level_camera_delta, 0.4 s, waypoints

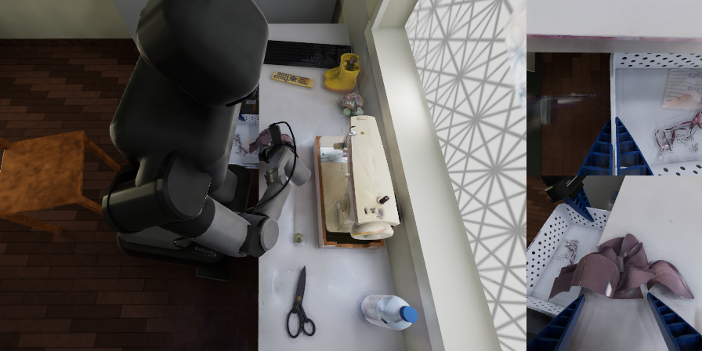R 36 963 533, -19 74 64, 96 0 29, 80. L -93 1045 736, 43 90 -9, 0 -10 -100, 3. Camera 980, 0 92 40, 100 0 0

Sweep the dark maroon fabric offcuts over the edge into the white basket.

R480501516503499501500 L500500500500500500497
